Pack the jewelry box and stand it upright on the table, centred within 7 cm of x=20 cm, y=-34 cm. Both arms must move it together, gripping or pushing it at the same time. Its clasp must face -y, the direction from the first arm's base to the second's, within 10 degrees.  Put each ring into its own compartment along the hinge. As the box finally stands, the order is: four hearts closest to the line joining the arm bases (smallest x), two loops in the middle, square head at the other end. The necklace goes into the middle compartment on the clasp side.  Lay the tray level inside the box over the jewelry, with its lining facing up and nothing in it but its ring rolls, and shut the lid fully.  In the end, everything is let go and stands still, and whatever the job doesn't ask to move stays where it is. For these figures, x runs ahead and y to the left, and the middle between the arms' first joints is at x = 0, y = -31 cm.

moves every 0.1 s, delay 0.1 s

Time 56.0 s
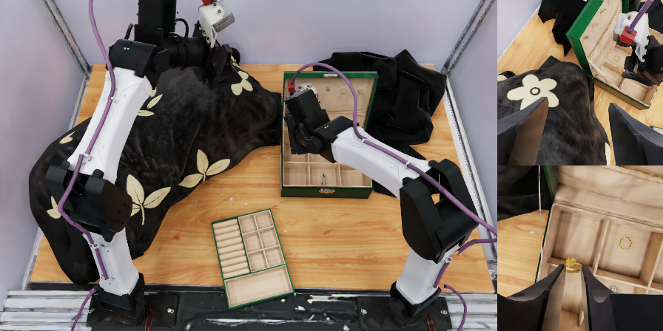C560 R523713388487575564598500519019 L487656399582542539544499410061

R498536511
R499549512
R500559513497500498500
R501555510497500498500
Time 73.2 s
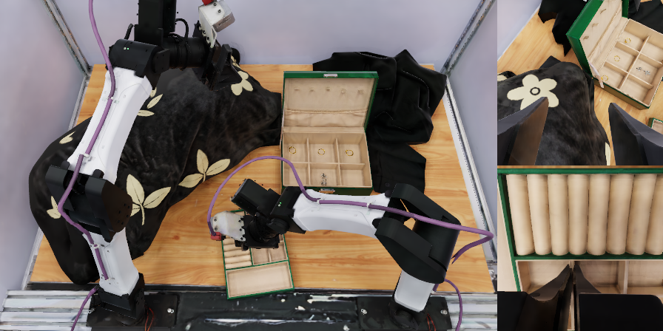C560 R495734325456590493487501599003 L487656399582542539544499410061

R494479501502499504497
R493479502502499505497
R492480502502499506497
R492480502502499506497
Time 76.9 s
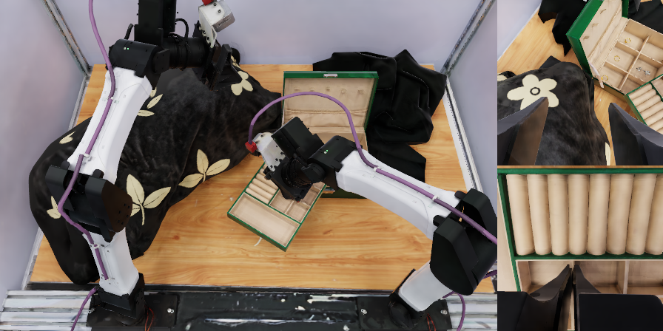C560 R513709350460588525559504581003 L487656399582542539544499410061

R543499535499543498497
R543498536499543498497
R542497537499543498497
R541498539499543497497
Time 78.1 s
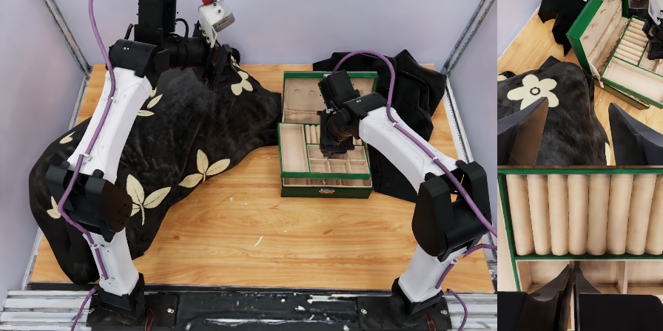C560 R540710379491592538599510500003 L487656399582542539544499410061

R505503495496504499497
R505502496497504498497
R506502497498504498497
R506502498498504498497
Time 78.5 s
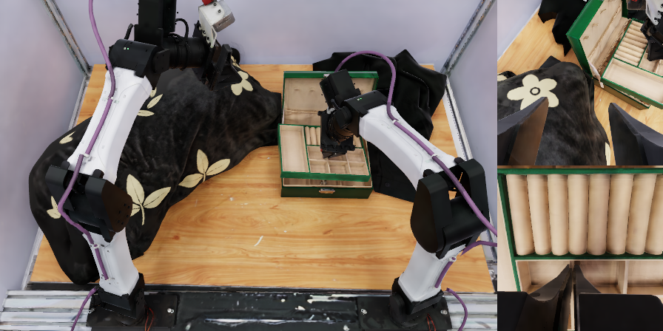C560 R540711378489593535599512499003 L487656399582542539544499410061

R506502498498504498497
R506501499499503498497
R506501501499503498497
R505501501
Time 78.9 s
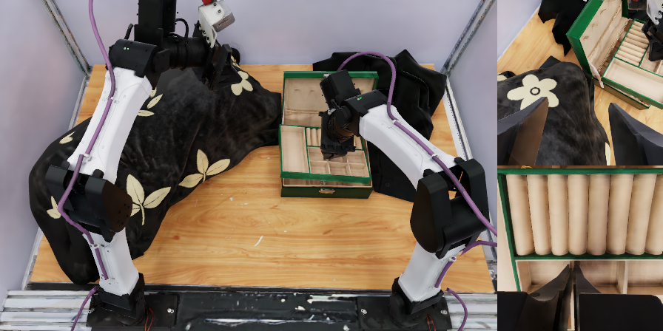C560 R540711377490594534599512496003 L487656399582542539544499410061

R503501501
hold
hold
hold
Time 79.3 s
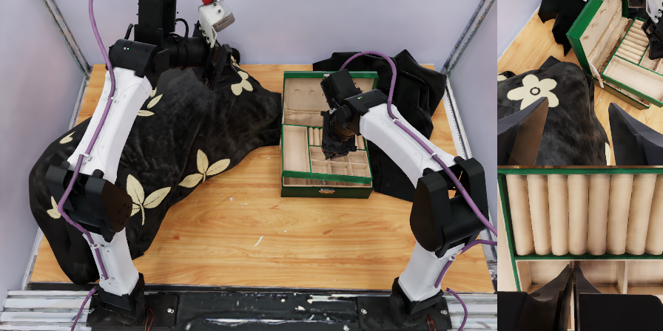C560 R541711377492594534599510494003 L487656399582542539544499410061

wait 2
R499505500
R499510500
R499517501
R499524501501500500497
R499527500
R498526501
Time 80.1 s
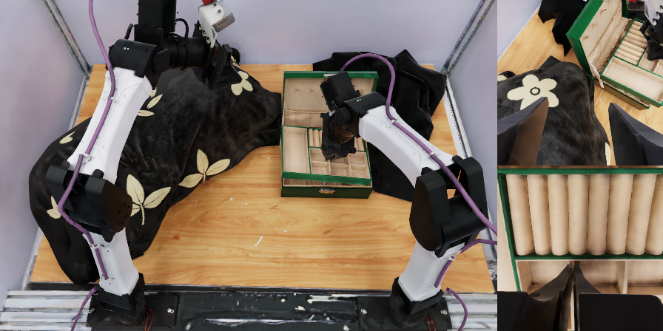C560 R541714377492594534599510494003 L487656399582542539544499410061

R497517503
R497510503
R502507505
R507507507502500500497
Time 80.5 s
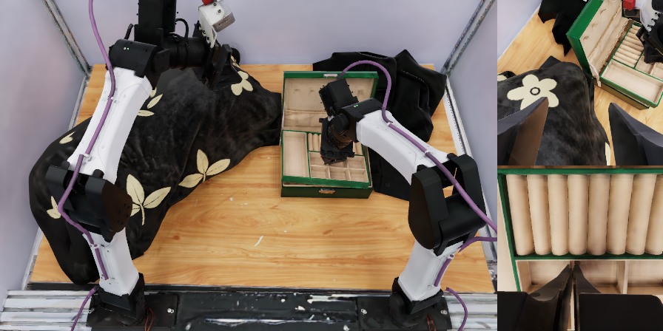C560 R541718378493594534599510494003 L487656399582542539544499410061

R513508510
R517509513502499499497
R517510512502498498497
R516510512503497497497
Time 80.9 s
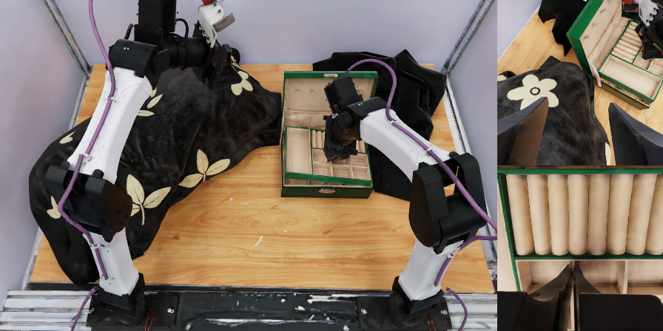C560 R544719380492593535599511492003 L487656399582542539544499410061

R515511510503498496497
R514513508504499495497
R513514506505500494497
R512515505506501493497
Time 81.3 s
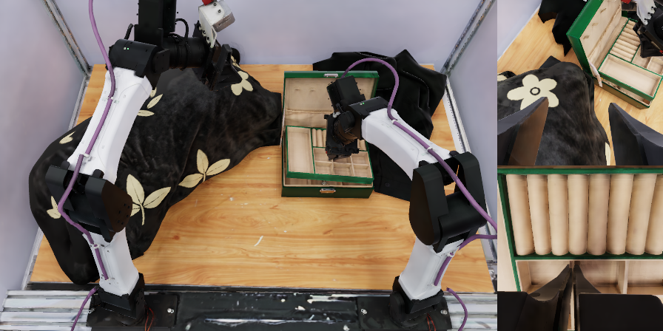C560 R544719381491593536599511495003 L487656399582542539544499410061

R512515505507501492497
R512512506508502492497
R512510506509502492497
R512508506509502492497
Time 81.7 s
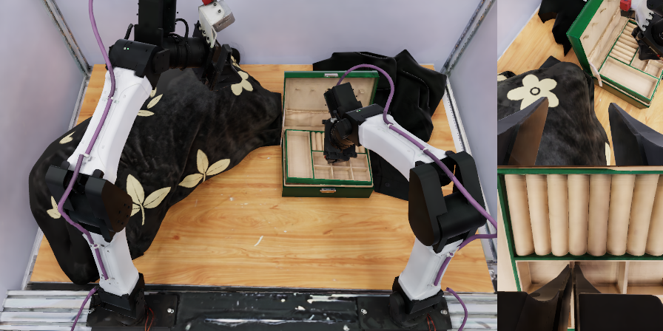C560 R544723381493592538600508497003 L487656399582542539544499410061

R512506505509502492497
R511507505509502492497
R509507504508502493497
R508508502506502494497
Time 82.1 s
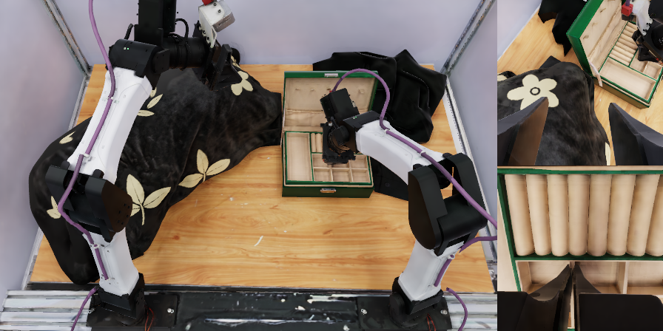C560 R545725381497590543600504497003 L487656399582542539544499410061

R508506502505502496497
R508505502504502497497
R508505502504502497497
R508505502504502497497
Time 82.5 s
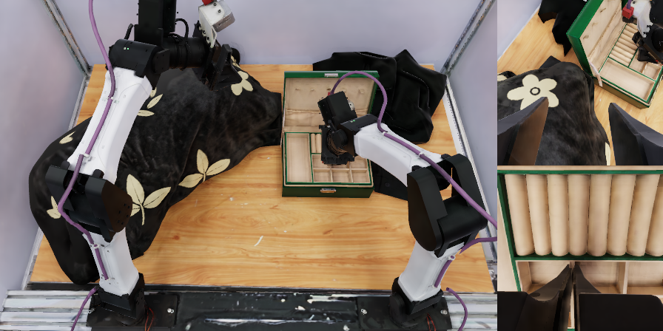C560 R545726381499590545600502497003 L487656399582542539544499410061

R508505502503502497514
R507505502503502498513
R507504502503502497512
R506504499
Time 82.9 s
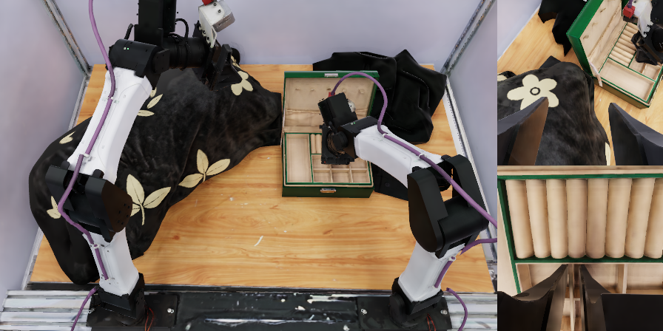C560 R545726382500588547600502496015 L487656399582542539544499410061

R506504499
R506504498
R504497498
R503490497
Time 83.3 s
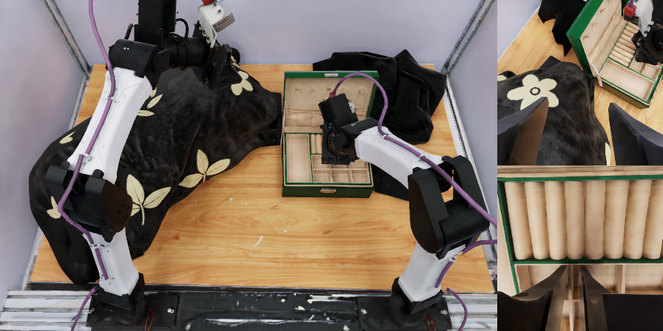C560 R545726382500587549600502496015 L487656399582542539544499410061

R499472494
R494455492
R496445491498499501500
R499441491500498503500
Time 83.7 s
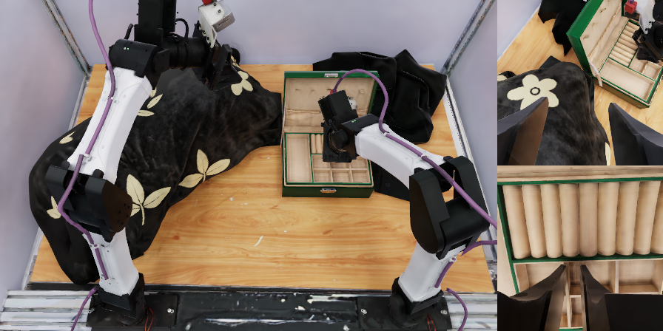C560 R546722383504587548600499494016 L487656399582542539544499410061

R512453490501497507500
R523468490501495511500
R544483493502493517500 L503505503
R555495494504490522500 L507509506500502500500
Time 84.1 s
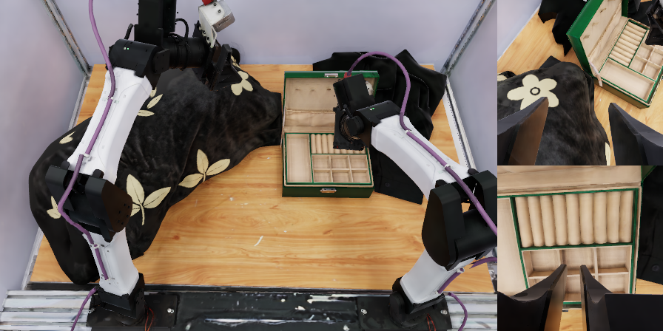C560 R553709384502585552600503491016 L487656399582542539544499410061

R553500498507487525500 L517523514499504499500
R544498505511484526500 L526536522497506499500
R521501509513482523500 L539553531496509498500
R503505509513481520500 L548562534495511498500
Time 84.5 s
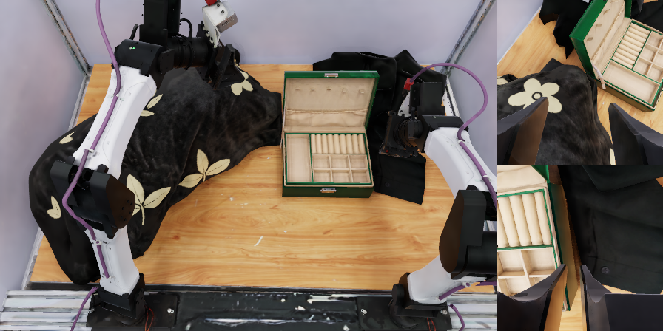C560 R580713382491583554597520486016 L489661403583542538542498409061

R483521508510482515484 L549554532497512497500
R472535507507484512484 L545541529499512495500
R471534507505487509491 L534522521502510495500
R475526507505489507500 L526510514503508495500
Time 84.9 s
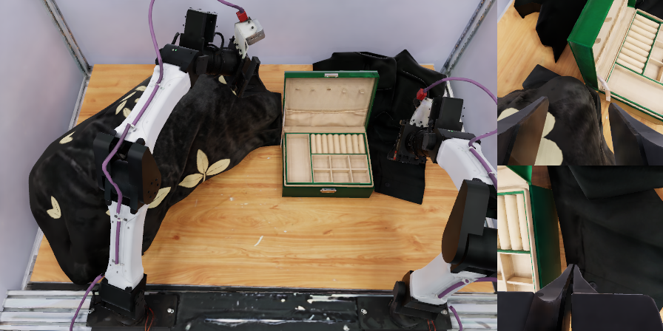C560 R582722382479579558595530494000 L502682413585545527534490407061

R478507511506490506500 L516501505503506496500
R480496511507491506500 L512495501503505497500
R481493508505491506500 L509496499502504497500
R480494504503491506500 L508497500502504498500
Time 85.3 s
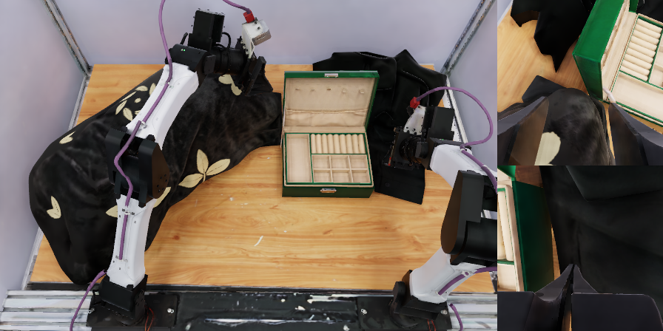C560 R581727383478577559595530496000 L505684416587543525532490406061

R480496501502491507500 L508500499501503498500
R480496501501491507500 L507501499501503498500
R482496500501492506500 L506502498501503499500
R486497500501494505500 L505503499
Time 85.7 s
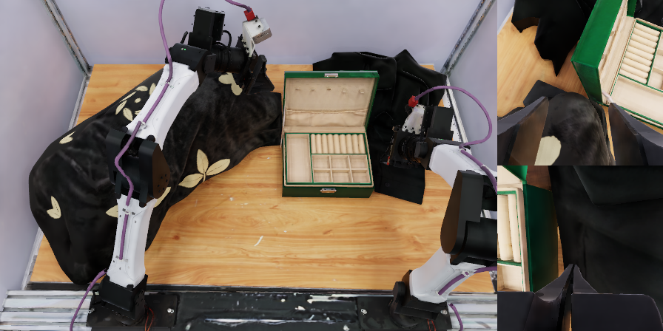C560 R579727384475576560595532500000 L506682416588541524530491405061

R491496501501496504500 L502504500
R495496501501498502500 L501502501
R498497501
R500498501 L499496501
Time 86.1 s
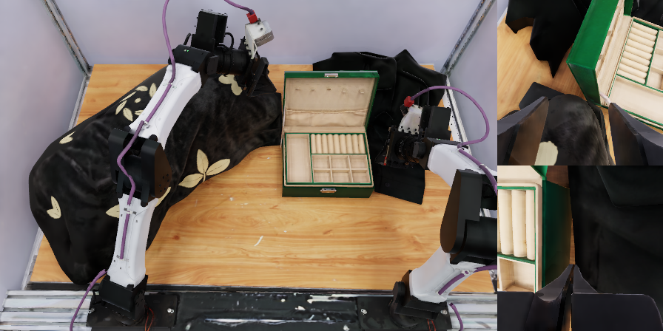C560 R576727384469575559593535504000 L507684415588541522528491405061

R501498501 L499496501
R501498501 L499497501
R501498501 L499498500
R501498501
